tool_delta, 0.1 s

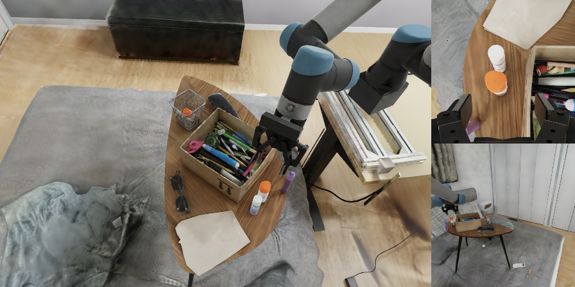R 147 625 367, -21 91 -37, -83 3 56, 60. Camera 783, 0 82 57, 100 0 0

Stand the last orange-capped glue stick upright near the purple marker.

R503502495500501500499
